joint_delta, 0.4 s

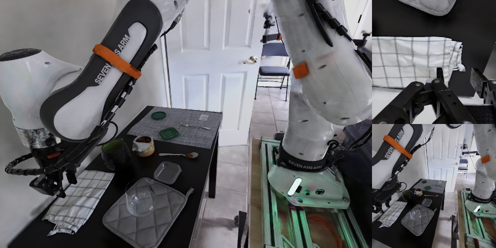R joints 9 27 18 -109 -16 142 27, 603 289 159, 14 4 -99, -15 99 1, 38. Camera 178 505 555, 28 -80 -54, -95 -30 -5

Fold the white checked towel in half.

R539634467645473483516495
